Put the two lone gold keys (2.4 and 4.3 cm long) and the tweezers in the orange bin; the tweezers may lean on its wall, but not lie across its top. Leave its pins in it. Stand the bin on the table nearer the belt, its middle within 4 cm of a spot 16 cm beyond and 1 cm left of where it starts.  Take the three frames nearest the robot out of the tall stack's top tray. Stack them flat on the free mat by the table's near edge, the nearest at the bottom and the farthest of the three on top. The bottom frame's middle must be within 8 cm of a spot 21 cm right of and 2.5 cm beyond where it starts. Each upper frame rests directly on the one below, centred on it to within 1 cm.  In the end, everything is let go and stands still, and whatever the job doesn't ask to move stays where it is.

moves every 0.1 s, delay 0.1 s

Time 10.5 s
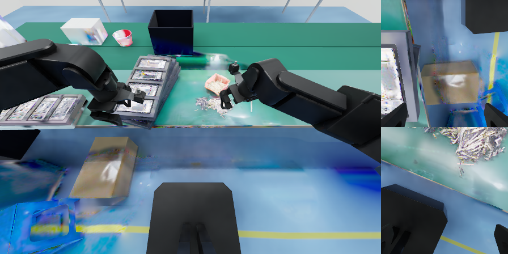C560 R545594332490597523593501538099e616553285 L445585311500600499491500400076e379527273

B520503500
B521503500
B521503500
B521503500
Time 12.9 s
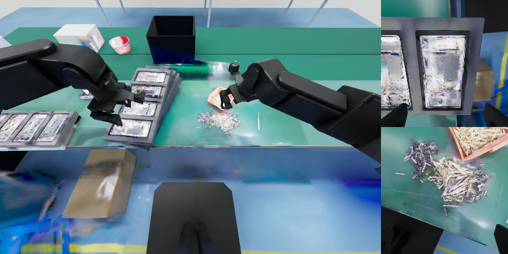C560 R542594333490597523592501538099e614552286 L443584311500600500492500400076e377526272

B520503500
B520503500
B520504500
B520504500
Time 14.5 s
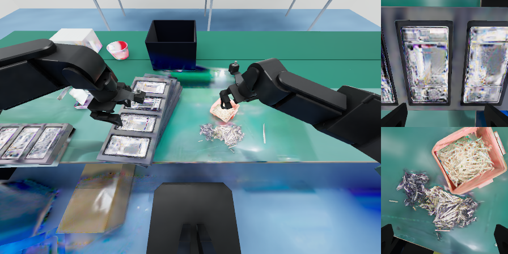C561 R540592329490597523592501538099e612551282 L440583307500600499492500400076e375524268

B520503500
B520503500
B515503500
B510503500
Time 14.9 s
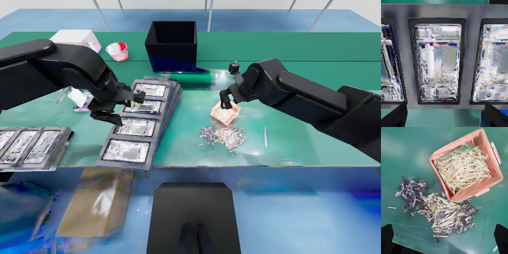C560 R543592332490597523593501538099e615551285 L443583311500600499491500400076e378525272

B506502500
hold
hold
hold
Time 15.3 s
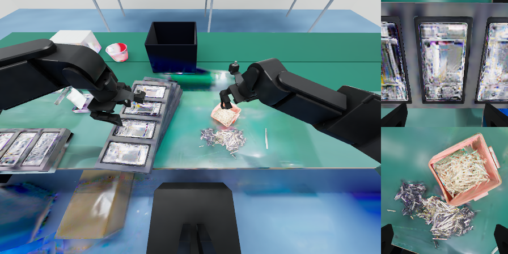C561 R543597326490597523593501537099e614556279 L443587305500600499491500400076e377529268

hold
R491509491497501499490
R482517483495502498490
R479517483495500499495
R474517481495499500485e482497517
R477521479494501498485e480495519
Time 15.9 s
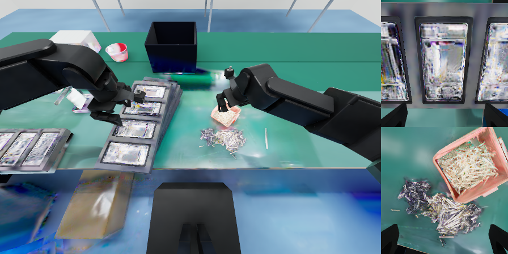C561 R539601323493598520595501532085e610557282 L443587305500600499491500400076e377529268

R474522476493499497493
R477510488
R480515484496500499485e481500514
R481520481495502498485e476499516
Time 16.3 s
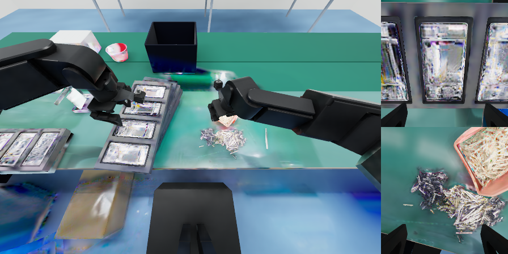C561 R531608316495599513595501530069e602558288 L443587305500600499491500400076e377529268

R473522477493499497493
R479512486496500499500
R483517486495501498484
R483524483493503498484e476507509
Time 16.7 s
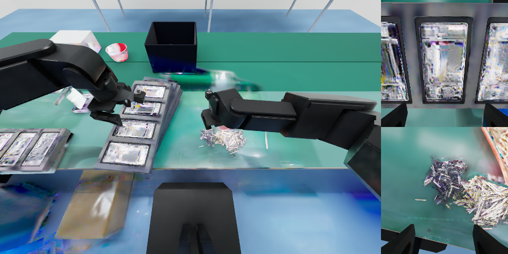C561 R524614309497600507596501528053e593559293 L443587305500600499491500400076e377529268

R477529480493502498492e469509510
R483518485496499498500
R490522491
R493530491
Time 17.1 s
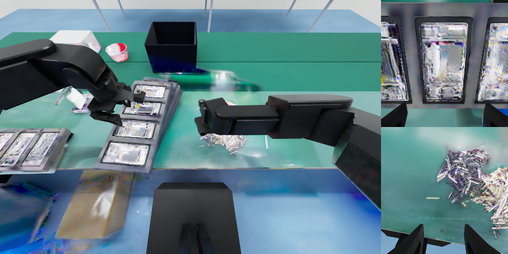C561 R517621305499600502597500526040e586561295 L443587305500600499491500400076e377529268

R492535485496501499500e488520493
R490530485496500499500e487516495
R495516492
R497515494
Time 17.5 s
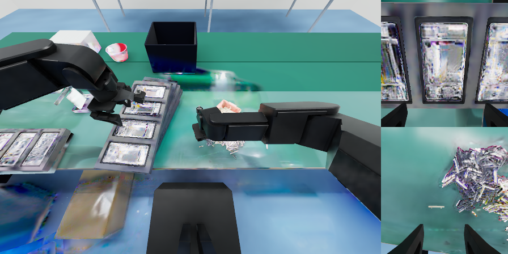C561 R515630303500600500597500525040e583566294 L443587305500600499491500400076e377529268

R497516493
R496518493
R495515493
R496512494
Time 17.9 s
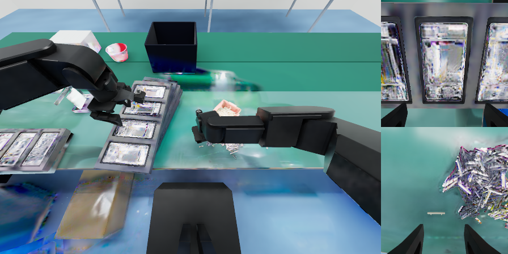C561 R515635302501600500597499525040e582569292 L443587305500600499491500400076e377529268

R496511494
R496512494
R495512494
R496509495
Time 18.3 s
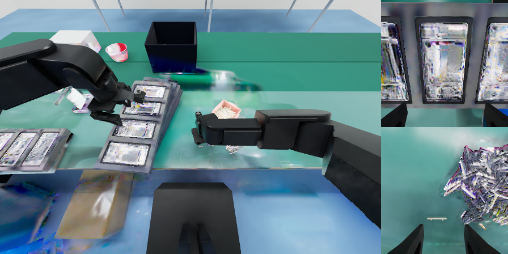C561 R515638302501600500597499525040e581571291 L443587305500600499491500400076e377529268

R496506495
R496504496
R496504495
R496504495
R496504495
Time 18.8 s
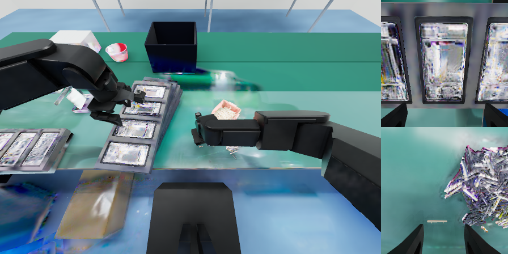C561 R515639302501600500597499525040e581571291 L443587305500600499491500400076e377529268

R497503496
hold
hold
hold
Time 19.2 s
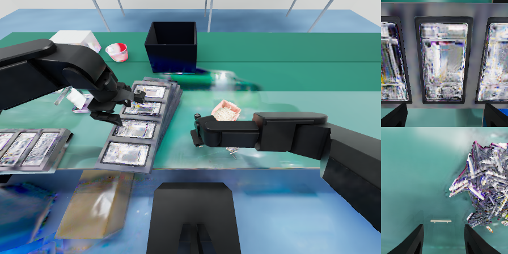C561 R514640301500600499597500525040e581573290 L443587305500600499491500400076e377529268

hold
R499502498
R499504497
R500505496
R500505496500501500500
R500504497
R500504496
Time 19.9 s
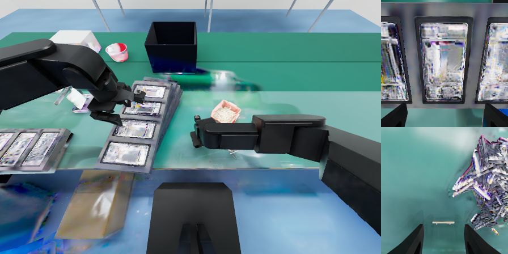C561 R513642299500600500597500525040e580574289 L443587305500600499491500400076e377529268

R500505498
R500505499
R500505499
R500505500
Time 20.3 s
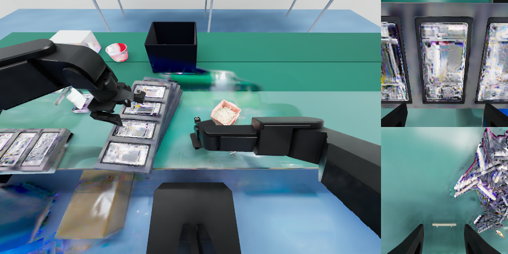C561 R513644298500600500597500524040e580575288 L443587305500600499491500400076e377529268

R501505500
R501505500
R500503500
R500502500
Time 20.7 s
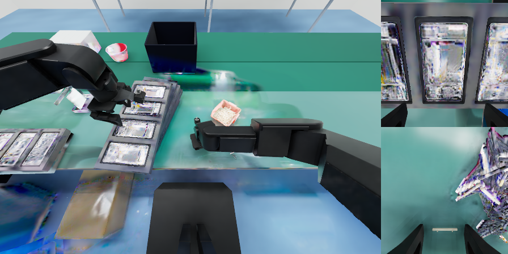C561 R513645298500600500597500524040e580576287 L443587305500600499491500400076e377529268

R500502500
R500502500
R500502500
R500502500
R500502500
R501502500
R500502500500500500495
R500502500500500500495
R501502500500500500494
R500502499500500500494
R500502498500500500494
